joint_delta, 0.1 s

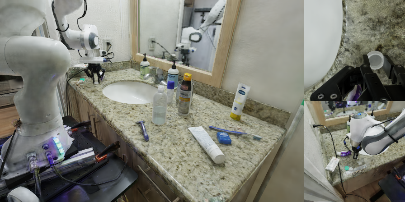R joints 39 21 4 -124 -2 145 -5, 418 382 15, 0 0 -100, -74 67 0, 29. Camera -99 -579 382, 67 60 -44, 67 -74 3

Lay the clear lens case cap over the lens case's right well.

R499496503500504495495472
